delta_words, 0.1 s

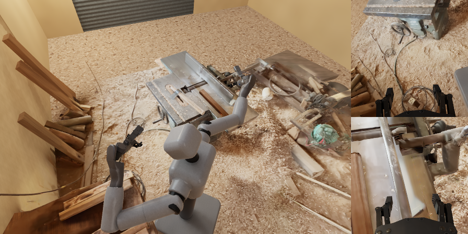R 504 1116 1311, -13 71 69, 95 -12 30, 72. L -250 1030 679, 17 66 73, 80 34 -49, 71. Camera 1327, 0 77 64, 100 0 0

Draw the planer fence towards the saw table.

R right 2 down 15 tipaway 0 open 1 L right 0 tipaway 0 open 1
